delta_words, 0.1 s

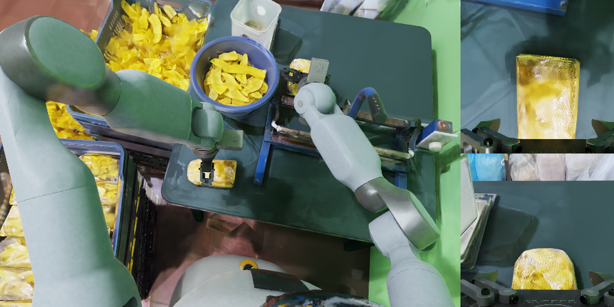R 242 958 624, 9 66 75, 99 4 -16, 103. L -59 957 293, 1 100 0, -6 0 -100, 103. Camera 1027, 0 94 33, 100 0 0

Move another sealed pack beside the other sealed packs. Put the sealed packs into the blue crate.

R down 1 near 1 tipaway 0 open 1 L right 5 near 1 cw 1 open 1
